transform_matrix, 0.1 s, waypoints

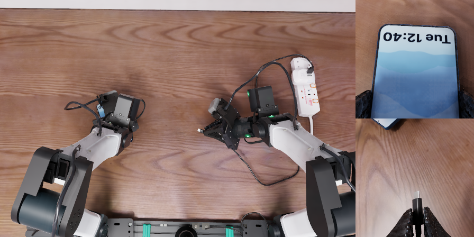R 279 -58 81, 7 79 -60, 88 -33 -33, 8. L 329 233 24, 48 31 -82, 39 -91 -12, 76. Camera 31 29 910, 33 0 -95, 1 -100 0
right matrix: 0.463 0.884 0.068 0.279 0.511 -0.329 0.794 -0.058 0.724 -0.333 -0.604 0.081; gripper: 0.008
left matrix: 0.788 0.389 0.477 0.329 0.263 -0.913 0.310 0.233 0.556 -0.119 -0.822 0.024; gripper: 0.076

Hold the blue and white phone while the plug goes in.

right matrix: 0.467 0.881 0.080 0.271 0.505 -0.339 0.794 -0.062 0.726 -0.330 -0.603 0.082; gripper: 0.000
left matrix: 0.781 0.175 0.600 0.342 0.062 -0.977 0.204 0.209 0.622 -0.122 -0.774 0.058; gripper: 0.034
